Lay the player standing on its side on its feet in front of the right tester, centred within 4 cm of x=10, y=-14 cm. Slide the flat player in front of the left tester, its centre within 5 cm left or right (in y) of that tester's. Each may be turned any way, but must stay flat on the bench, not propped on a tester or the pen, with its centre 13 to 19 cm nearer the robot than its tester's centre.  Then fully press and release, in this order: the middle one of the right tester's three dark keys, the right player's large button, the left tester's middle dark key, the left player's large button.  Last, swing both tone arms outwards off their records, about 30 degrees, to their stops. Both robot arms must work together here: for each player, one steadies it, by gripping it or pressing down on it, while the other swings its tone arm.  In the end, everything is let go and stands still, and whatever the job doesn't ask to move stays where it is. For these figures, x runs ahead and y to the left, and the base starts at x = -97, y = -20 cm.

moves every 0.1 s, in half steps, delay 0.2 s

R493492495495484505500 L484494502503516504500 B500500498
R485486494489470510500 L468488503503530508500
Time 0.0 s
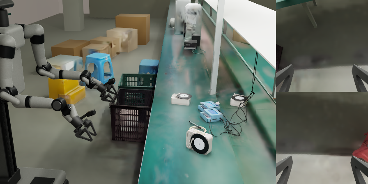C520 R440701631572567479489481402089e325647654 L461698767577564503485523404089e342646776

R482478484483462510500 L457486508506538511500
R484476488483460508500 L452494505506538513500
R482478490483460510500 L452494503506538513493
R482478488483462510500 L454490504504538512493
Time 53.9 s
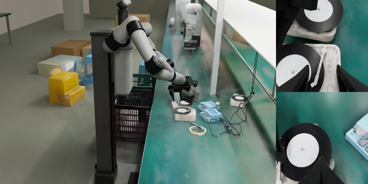C520 R581692732513573567593514466000e519607651 L561691736504575434400500494041e507614828

R499506494 L488510504
R499508494 L488510504
R499508492 L484510504
R499508492 L483508506e503486506
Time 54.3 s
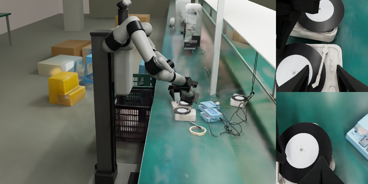C520 R580693732513573567593514466000e519608651 L561692736504574433400500495041e507614827

R499506494 L477506505e503482506
R499506494 L472508504
R499506494 L478504503
R499506494 L475502497
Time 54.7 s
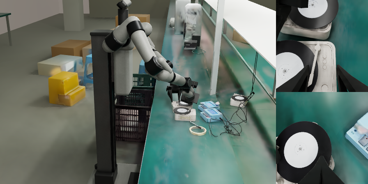C520 R581693732514573567593514466000e518608651 L559693738504575434400500495041e506613828

R499506494 L475502495
R499506494 L477502495
R499506494 L473504494
R499506494 L475502491
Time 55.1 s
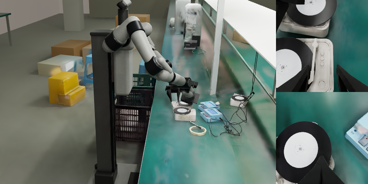C520 R581693732514573567593514466000e518608651 L557693738504575434400501495041e506611829

R499506494 L481502495e504490501
R499506494 L488502498e506490499
R499506494 L492502499
R499504496 L492504499
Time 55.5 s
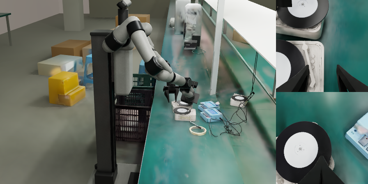C520 R581693732514573567593514466000e518608651 L554693736504575434400501495042e506611829

R499504496 L490506499
R499504496 L490506501
R499504496 L494504501
R499504496 L494502501
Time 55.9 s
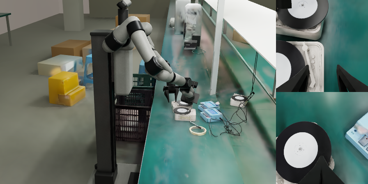C520 R581693732514573567593514466000e518608651 L553693736504575434400501495042e506610829

R499504496 L494502501
R499504496 L496502501
R499504496 L496502501
R499504496
R499504496 L506490503
R499504496 L517478506
R499476496 L516458500
R499446496 L516442496501498496500
R500444472497498494514 L518452469500494486488
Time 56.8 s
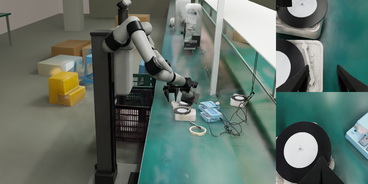C520 R580693732513573567593514466000e518607650 L553691738502575434400497495042e507609829

R509456448498498488512 L520480453501490480488e514518484
R503482423496498488526 L516496439501488480479e514538474
R495496418495498491516 L515496435501488480486
R494492444497496492510 L529498460503490479492
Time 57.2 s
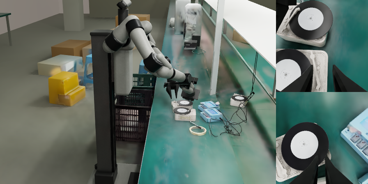C520 R580686725516573566594510466014e516602646 L554686731509575435401504491026e508608829

R498488456497496492517 L519498463500492484491
R499488462497496492516 L514504470502492488491
R499488464499496492510 L514504472502492488500e515520478
R500490468499498494500 L510500472501494490505e517512479
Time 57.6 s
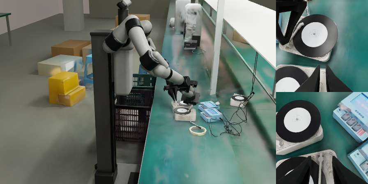C520 R579687712519575564594504467040e511598640 L557686723522575437402515484000e510616823

R497490478 L518496481501496490505
R496496488500498498500 L528494486499496490500
R497498496 L521504491499496494500
R498502500 L519506493501496494500
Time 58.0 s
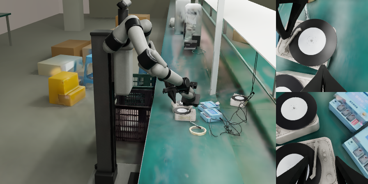C520 R579687707521575563595501468041e509597638 L556688718525574437403517482000e511619820

R498504498500498498500 L519504489501496494500
R495510497 L521504491501496494500
R496508499e492512497 L519504493501498494500e513502490
R496504499e494510497 L518500498499498494500e511498494
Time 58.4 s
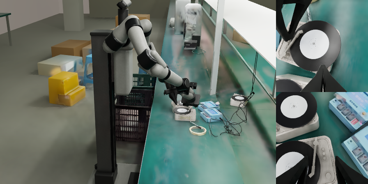C520 R579688706521575563595500469041e509597638 L558690716526574438403519482000e512621818

L514496498
R499492504 L516488496499498494500
R499492506 L514492498
R499492506 L516490500499498494500
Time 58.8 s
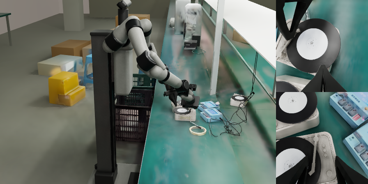C520 R578690705521575563595500468041e508599638 L558691716526574438403519482000e513622818

R501494504 L514492500
R502496500 L510494501
R502496500 L506496499
L506496499
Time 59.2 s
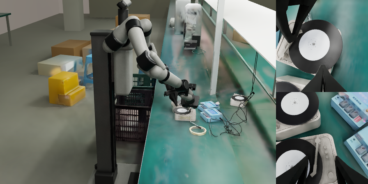C520 R578689706521575563595500469041e508599638 L558691716527574438404520481000e513622817

L504496499
L504498499
hold
hold
hold
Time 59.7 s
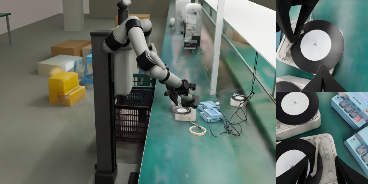C520 R578689706521575563595500469041e508599638 L559691716528574438404520481000e513622817

R500504500 L504506497
R496510499 L505512493
R496516499 L505516493
R498520498 L499514494
R499520496 L498510498
R502516498 L496510503
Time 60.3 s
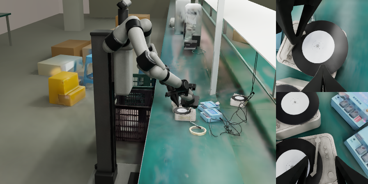C520 R578690705521575563595500469041e508599638 L561692715529573439404521481000e513623816

R504510501 L496510503
R504510499 L497510505
R504510497 L495510505
R506510497 L493512505
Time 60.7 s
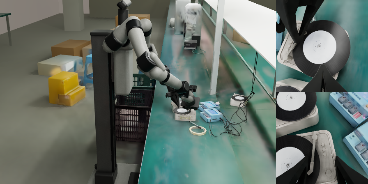C520 R579692705521575563595500469041e508600638 L561693715529573439404522481000e513623816

R512508496 L494510503
R516508496 L494508503
R510506499 L496506503
R508508503 L496506503
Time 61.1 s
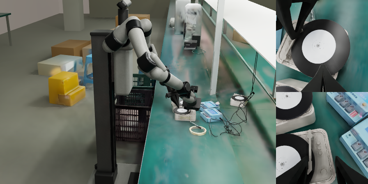C520 R582692703521575563595500469041e509601639 L561693715529573438404522481000e513623816

R508508503 L496506501
R514506502 L494506501
R506506503 L494504503
R506506503 L496504503
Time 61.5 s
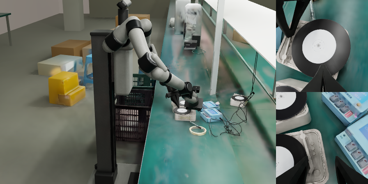C520 R584692703521575563595500469041e510602640 L561693715529573438404522481000e513623816

R508508503 L496504501
R508506503 L496504501
R504506501 L496504501
R502506502 L496504501
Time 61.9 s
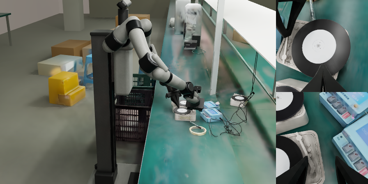C520 R585692703520575563595500469041e511602641 L561693715529573438404522481000e513623816

R502506502 L496504501
R502504502 L496504501
R502504502 L496504501
R502504502 L496504501
R502504502 L496504501
R502504502 L496504501
R496498501 L496504501
R490490499 L496504503
R489460495500500498505 L498476502
R489434493500500500505 L500446502
R494422475498502498518 L504428514500500502518
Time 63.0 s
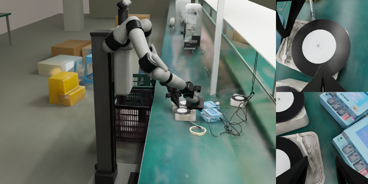C520 R584690704520574564595500470043e510599639 L561693716529573438404522481000e513622817

R493426461498502498515 L511422521498500498518
R485434452498502500523 L514434540502500498535
R483436452498500502516 L511438547502500498526
R484432456498500500524 L509436547500500500539e507410537
